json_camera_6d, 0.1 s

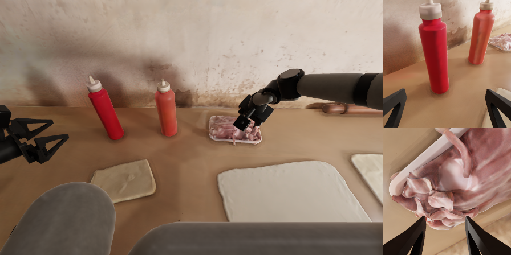R 222 -23 722, 1 52 86, -75 -57 35, 44. L -384 7 535, 60 -41 68, 78 45 -42, 89. Base. Camera 573, 0 -70 -72
{"right": {"position": [0.222, -0.023, 0.722], "rotation": [-0.666, 0.643, -0.378, -0.746, -0.565, 0.352], "gripper": 0.044}, "left": {"position": [-0.384, 0.007, 0.535], "rotation": [0.135, -0.793, -0.594, 0.785, 0.451, -0.425], "gripper": 0.089}, "base": [0.000, 0.000, 0.000]}

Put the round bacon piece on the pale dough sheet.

{"right": {"position": [0.218, -0.013, 0.728], "rotation": [-0.635, 0.655, -0.410, -0.769, -0.588, 0.252], "gripper": 0.044}, "left": {"position": [-0.384, 0.007, 0.535], "rotation": [0.135, -0.793, -0.594, 0.786, 0.451, -0.423], "gripper": 0.089}, "base": [0.000, 0.000, 0.000]}
